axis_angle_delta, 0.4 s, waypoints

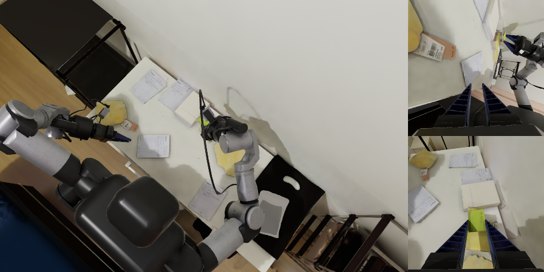R 462 88 80, 10 67 -74, 99 -15 -1, 40. L 193 293 72, 48 -70 -53, 30 -44 85, 28. Camera 166 -156 1332, 19 16 -97, 64 -77 0

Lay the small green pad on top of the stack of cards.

right position: 1.9 8.3 -1.9; rotation: -0.03 -0.04 -1.00 7.0; gripper: 2.8
left position: 0.0 0.0 0.0; rotation: -0.31 0.90 0.30 0.1; gripper: 2.9
